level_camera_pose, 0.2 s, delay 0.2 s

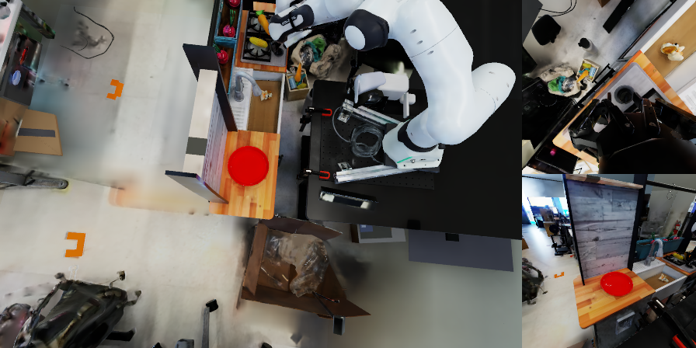R 118 1113 864, -1 100 -1, -79 -2 -62, 54. Camera 1144, 2 98 21, 100 -2 0
R529778466499600499421498438054

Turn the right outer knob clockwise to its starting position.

R528779465500600499421500438053
